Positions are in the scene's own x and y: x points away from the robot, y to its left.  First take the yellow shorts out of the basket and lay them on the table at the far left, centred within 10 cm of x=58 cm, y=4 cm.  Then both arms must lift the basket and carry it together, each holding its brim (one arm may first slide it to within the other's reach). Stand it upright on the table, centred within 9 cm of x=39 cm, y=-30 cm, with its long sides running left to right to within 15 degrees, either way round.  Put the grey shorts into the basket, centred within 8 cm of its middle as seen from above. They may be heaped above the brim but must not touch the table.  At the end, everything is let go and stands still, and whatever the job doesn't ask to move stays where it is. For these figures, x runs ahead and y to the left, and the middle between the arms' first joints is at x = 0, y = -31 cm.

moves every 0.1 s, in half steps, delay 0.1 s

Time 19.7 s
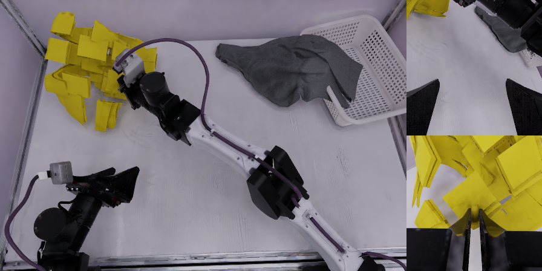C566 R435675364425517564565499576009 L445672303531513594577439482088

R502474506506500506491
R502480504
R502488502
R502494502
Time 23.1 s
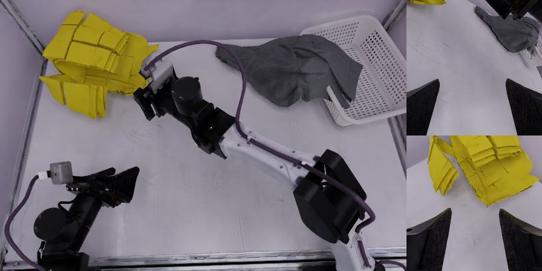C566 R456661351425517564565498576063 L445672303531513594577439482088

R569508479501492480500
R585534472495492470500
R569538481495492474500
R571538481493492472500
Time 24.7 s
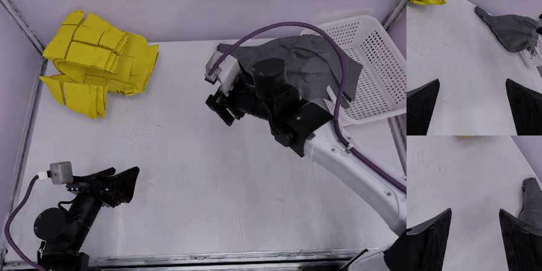C566 R501656343432546557552475582063 L445672303531513594577439482088

R574554470487488469500
R588558466486486465500
R573552472487490471500
R573554472487488471500
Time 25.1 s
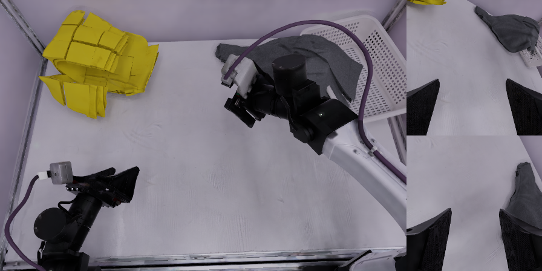C566 R513656341436554555547470583063 L445672303531513594577439482088

R574556470485486469500
R588560468484486465500
R571554473485488471500
R569548473487488473500
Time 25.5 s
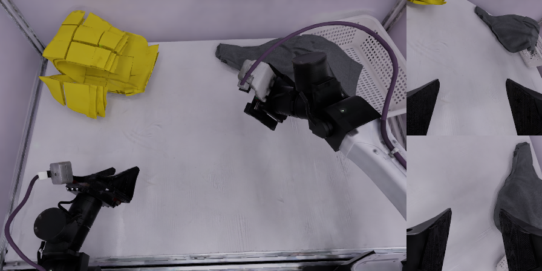C566 R525659339442563552541467585063 L445672303531513594577439482088

R571542475487486473500
R585542476487486469500
R567536479487488475500
R565532481489486477500
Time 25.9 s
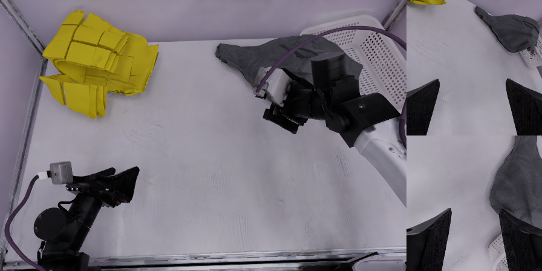C566 R538662337449571549534465587063 L445672303531513594577439482088

R567528483491486478500
R583530486491486474500
R565526487491488480500
R565528489491486480500
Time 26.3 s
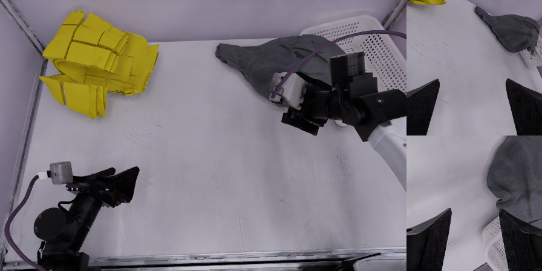C566 R549664336455577546528463589063 L445672303531513594577439482088

R569530491489486479500
R582536492489488477500
R564534493489490483500
R562544493487488481500
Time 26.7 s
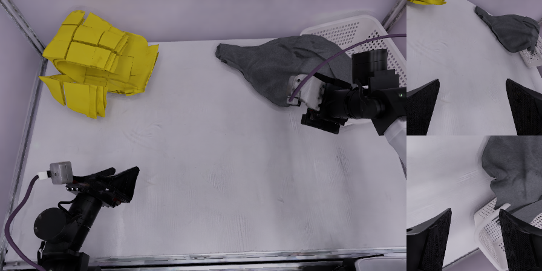C566 R561663337461580545522460589063 L445672303531513594577439482088

R566546497485488481500
R582550502485488477500
R566550501485490481500
R566552499483490481500
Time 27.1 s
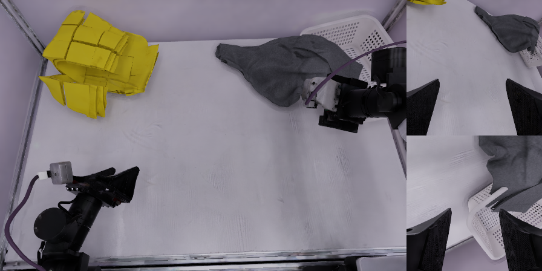C566 R572665338467583544516459590063 L445672303531513594577439482088

R568552499483488481500
R584554506483490477500
R568552501485492481500
R566554501483490481500
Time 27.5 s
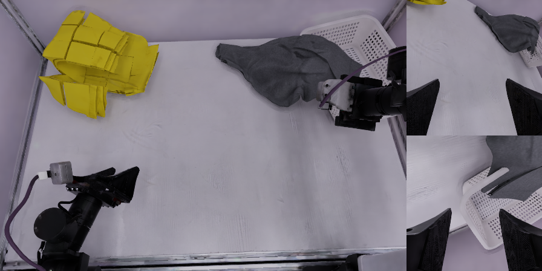C566 R584667339474587542510459591063 L445672303531513594577439482088

R568552501483488481500
R586554506483490479500
R568554501483492483500
R566554499483490483500
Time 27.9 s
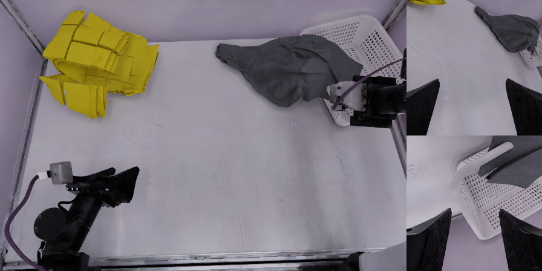C566 R595670341481589541504459591063 L445672303531513594577439482088

R568552501483490483500
R580554504483490481500
R568554499483492485500
R556554497483492487500
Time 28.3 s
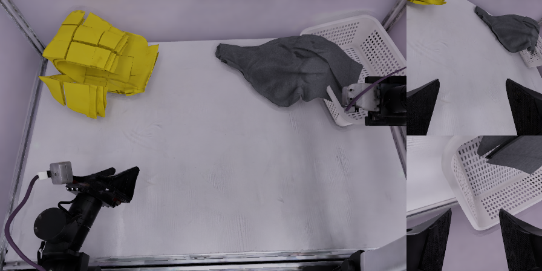C566 R606672343488591539499460592063 L445672303531513594577439482088

R544548498485492489500
R542544502486492489500
R540546500486494491500
R534546500486496493500
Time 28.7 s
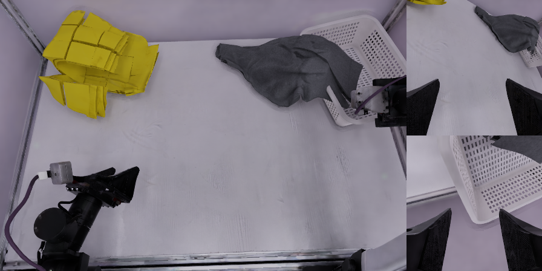C566 R614674344492592538494462592063 L445672303531513594577439482088

R528542499488496495500
R524540501488496495500
R522540501488496497500
R522542501488498497500
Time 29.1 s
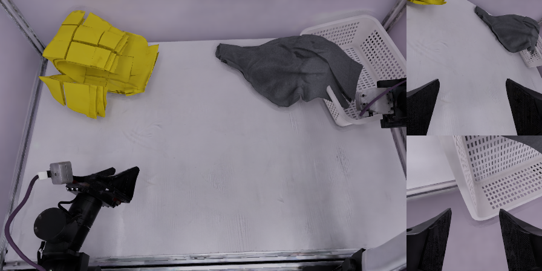C566 R618675344495593537491463592063 L445672303531513594577439482088

R522544499488498497500
R518542497488498499500
R512540497488498499500
R506540498488498501500
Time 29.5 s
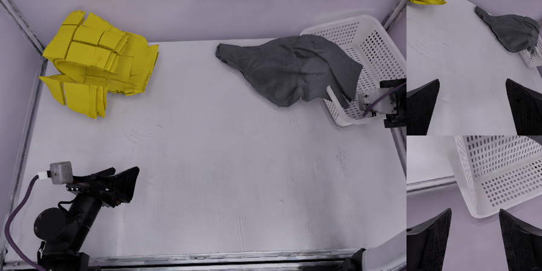C566 R620676345497593537490463592063 L445672303531513594577439482088

R502540496488498501500
R502540496488498501500
R502540496488500501500
R500536496490500502500
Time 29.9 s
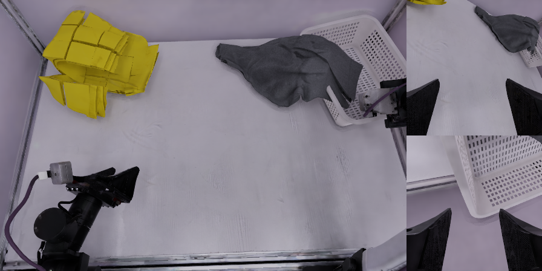C566 R621677345497593536489464593063 L445672303531513594577439482088

R500524496492500502500
R498508496
R498502496
R498502496
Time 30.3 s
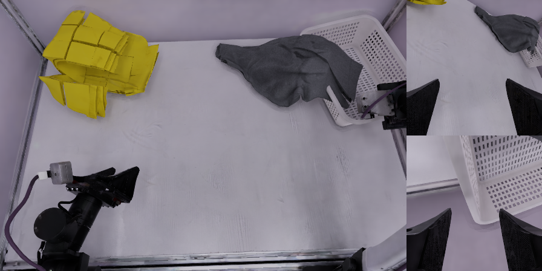C566 R621680345497595532489468594063 L445672303531513594577439482088

R496502496
R498502496
R498502496
R498502496
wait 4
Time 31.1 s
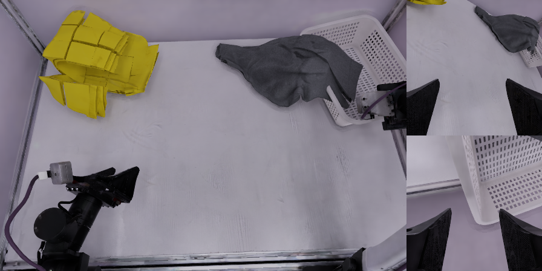C566 R621681344496595532489468594063 L445672303531513594577439482088

R498522504
R498544510
R497564516
R497580524
R497580530
R498574534
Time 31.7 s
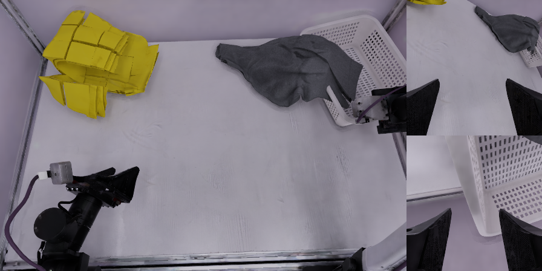C566 R621689345496595530490470595063 L445672303531513594577439482088

R497550530506500498500
R495526522506500498500
R495510516506500498460
R494504510504502500460
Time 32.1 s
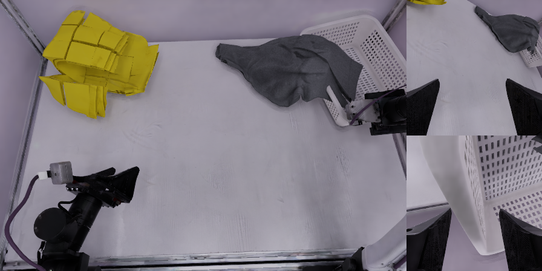C566 R622696348496595530489470595057 L445672303531513594577439482088

R494506506504502500460
R492506504502502500475
R494506504502500500479
R498506494498504502487
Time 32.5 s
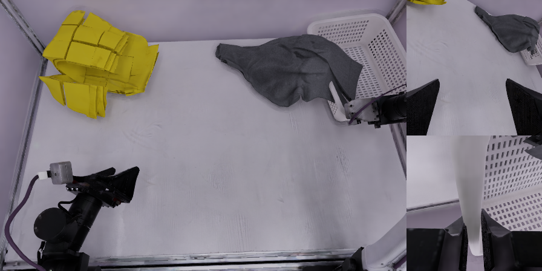C566 R621696350497594533488467594012 L445672303531513594577439482088

R494506490496500504488
R494506490496500504488
R494506490496500504488
R488496465496504504490
R483486443498510504490
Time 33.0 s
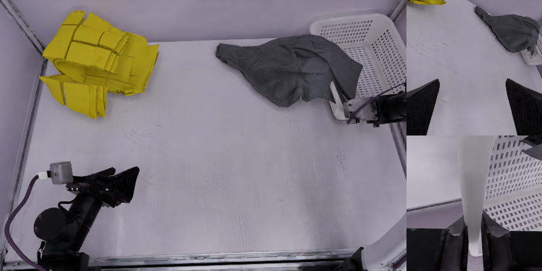C566 R621696350498594533488466593012 L445672303531513594577439482088

R476484419498514504490
R475484405498516504490
R478484413500516502490
R480486417502518500490
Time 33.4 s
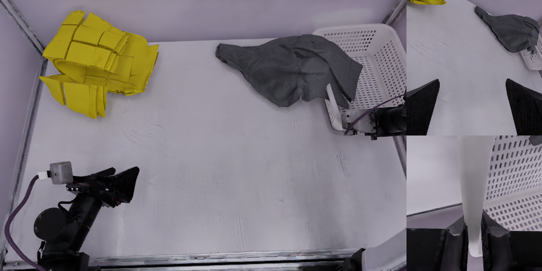C566 R617696338497595532493468594012 L445672303531513594577439482088

R480486421502518498490
R482486425502518496490
R469486428502524496490
R461486434502528496490
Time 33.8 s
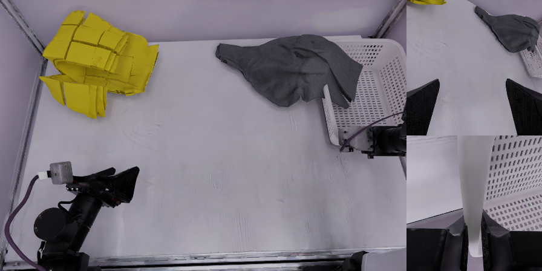C566 R613695324499595532501468595012 L445672303531513594577439482088

R455486442502530496490
R446486451502536496490
R438486459502540496490
R436488465502542496490
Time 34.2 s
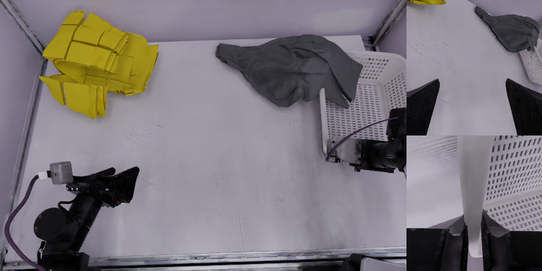C566 R604695314504595531512469594012 L445672303531513594577439482088

R439488473502542498490
R449488480502542496490
R453488484502544496490
R453488486502544496490
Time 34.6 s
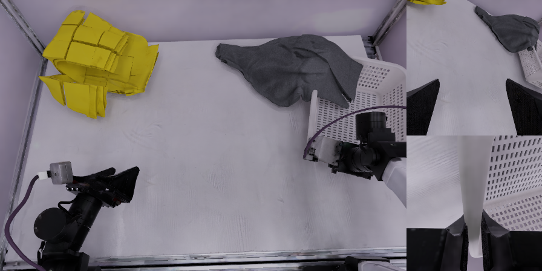C566 R592695311508595530526469592012 L445672303531513594577439482088

R445488487502548496490
R436488493502550496490
R434486495502552494490
R430486495502552494490
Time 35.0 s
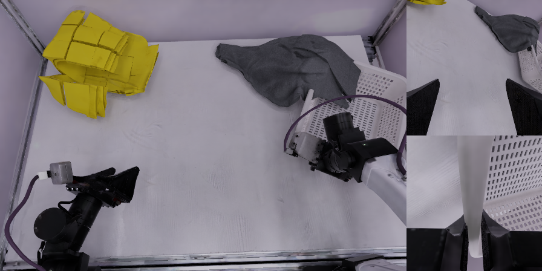C566 R580695309513595528541469586012 L445672303531513594577439482088

R428484491502552494490
R434484491502550494490
R432484489502548494490
R430484489500546494490
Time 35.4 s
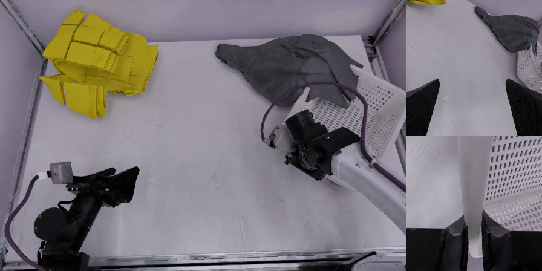C566 R566695308519595525557469576012 L445672303531513594577439482088

R432484491500542492490
R428484491500540492490
R428486491502538494490
R430484491502534494490
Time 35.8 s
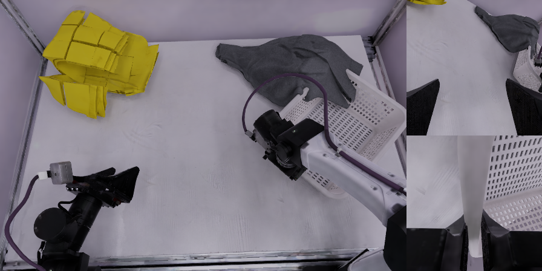C566 R554695307524595520569469566012 L445672303531513594577439482088

R452484494502526494490
R462488496502522496490
R468490498502518496490
R466492500502514496490
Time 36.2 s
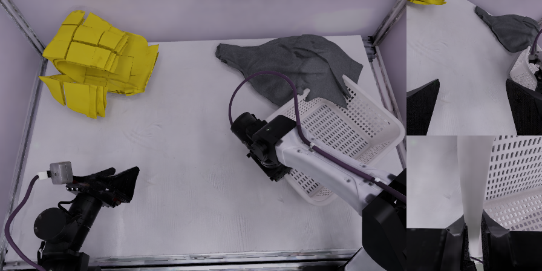C566 R545696305527595517576468557012 L445672303531513594577439482088

R466494500502512496490
R470494501502508496490
R474494503502506498490
R476496505
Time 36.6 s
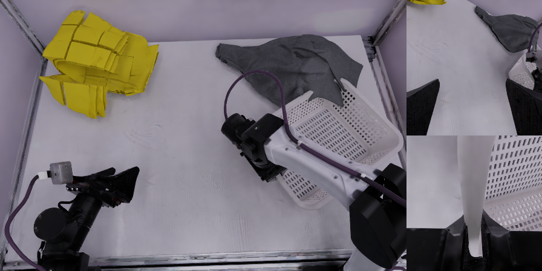C566 R541696304530594516579467551012 L445672303531513594577439482088

R476496505500502498490
R474498505
R474498507500500498490
R480498507
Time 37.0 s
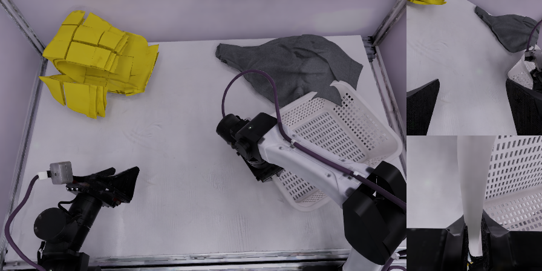C566 R538696304531594514581466547011 L445672303531513594577439482088

R484498507
R488498507502494498490
R488498507500492498490
R490498508502492500490
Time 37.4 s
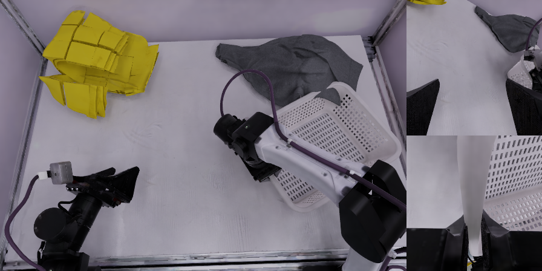C566 R537696304531594514582466546011 L445672303531513594577439482088

R494498508502494500490
R498500506
R500500506
R498500506
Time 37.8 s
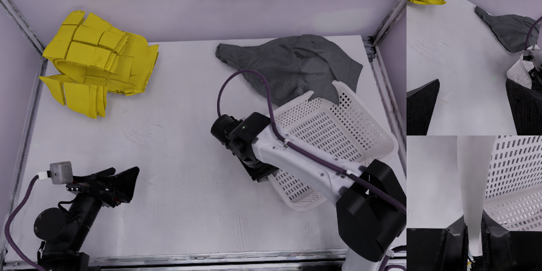C566 R536696304531594514581466548011 L445672303531513594577439482088

R498500506
R498500506
R498500504
R498500504
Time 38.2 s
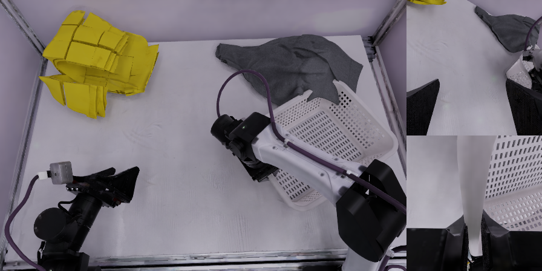C566 R536696304531594514580466549011 L445672303531513594577439482088

hold
R500500502500500500540
R500500502500500500540
R500500502500502500540
R502496500500504500515
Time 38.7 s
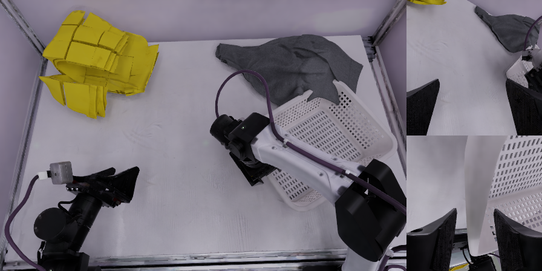C566 R536696305531594515580466550050 L445672303531513594577439482088

R502496500502504500511
R502496500500504500506
R502496500
R502496500
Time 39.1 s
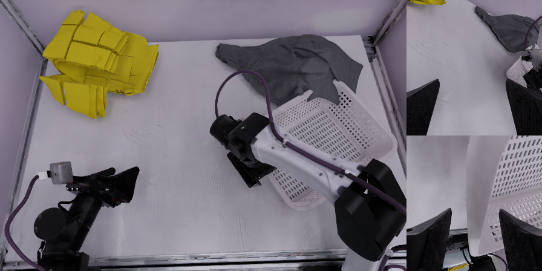C566 R535696305531594515580466550062 L445672303531513594577439482088

R502496498
R496474492
R487448487
R489422487500500502500 L518502499494500500476
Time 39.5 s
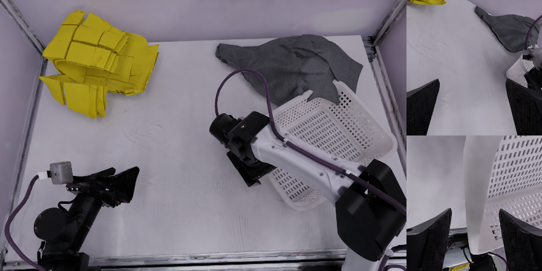C566 R535694305531594515580466549062 L445672303531513594577439482088

R497410484 L538502500486500501476
R509418480498500500500 L546504500482498501482
R538436494500500510500 L552500505476492501500
R564454507503500522500 L552498509472484503500
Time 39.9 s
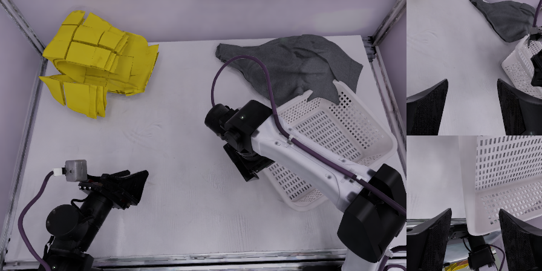C566 R533684306530594516581466549062 L453673301538519591577439481064

R577468516505500528500 L552498511470480503500
R589482528505498530500 L556498511468480502500
R576496538507494530500 L547502512468476502500
R570508541506488532500 L549502512468476502500
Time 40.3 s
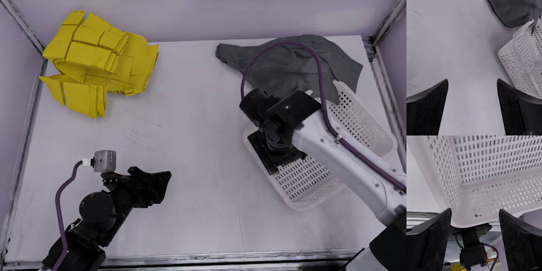C566 R546678307520597516586475544062 L466674301538535586579439490063

R570510543508488532500 L558500509470478501500
R570508545512486535500 L562498507470480501500
R568504547514486535500 L562502507468480502500
R566502547514484535500 L562502505468482502500
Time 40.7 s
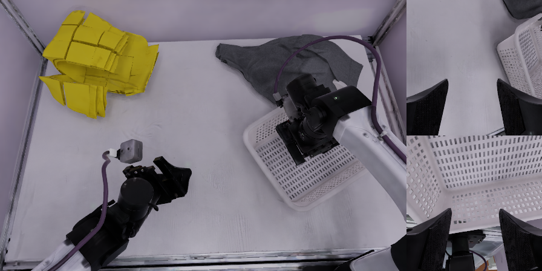C566 R559680312507598517590487542062 L479675302534549580581441503063

R566502549514484535500 L562504503468482502500
R566504547514484535500 L562506499466484504500
R566504545516484535500 L564508497466484504500
R564504547516484533500 L564510495464486506500
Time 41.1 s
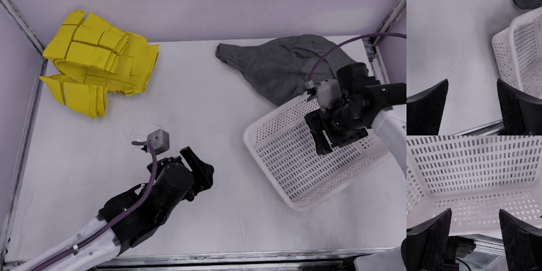C566 R573680319493598520591498540062 L492675302531562572581443515063

R564506549516484533500 L562512493464486506500
R564506553516484535500 L563514491464488506500
R565500559518484535500 L565514487462490506500
R567496559520484535500 L567514483462492506500
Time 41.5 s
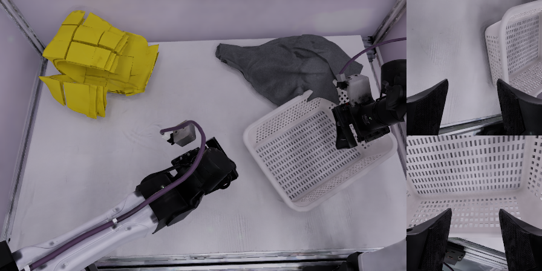C566 R585682324479595523591511540062 L505676303527573563581447526063

R565494555518484535500 L569514481460494506500
R564496547516484535500 L567516477460494508500
R556496541516486533500 L561516475460494508500
R533494528513486527500 L537516476468496508500
